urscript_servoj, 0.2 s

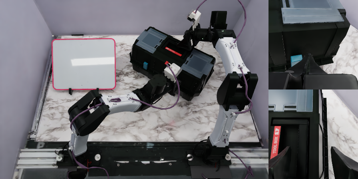R joints -1 118 113 -36 -49 -34, 527 -197 231, 50 75 -43, 83 -56 -1, 68. L joints -58 110 69 33 -6 -14, 313 -170 177, 61 -78 -15, -75 -62 22, 0. Camera -157 43 956, 48 0 -88, 0 -100 0
servoj([-0.0236, 2.0644, 1.9729, -0.6276, -0.8615, -0.5875]) # right
rq_move(71) # right
servoj([-1.0164, 1.9207, 1.1992, 0.5792, -0.0995, -0.2399]) # left
rq_move(255) # left

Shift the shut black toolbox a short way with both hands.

servoj([0.0003, 2.0891, 1.9567, -0.5720, -0.8346, -0.5641]) # right
rq_move(68) # right
